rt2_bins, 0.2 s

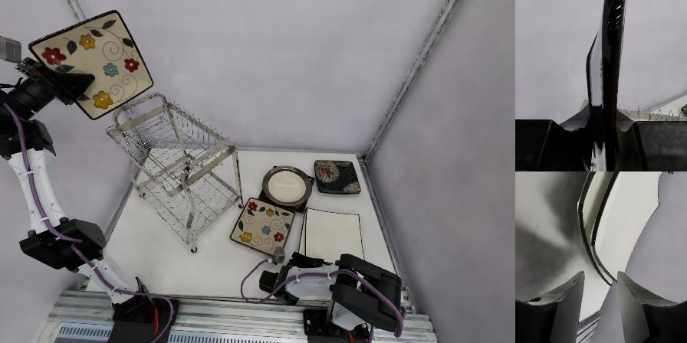R 172 -259 43, 75 -44 -49, 42 -24 87, 36. L 436 419 578, 84 -48 25, -50 -87 2, 13. Camera -99 -57 874, 64 3 -77, 6 -100 1

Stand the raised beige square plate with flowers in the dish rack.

0 128 128 128 128 128 128 153 128 127 128 128 127 128 255
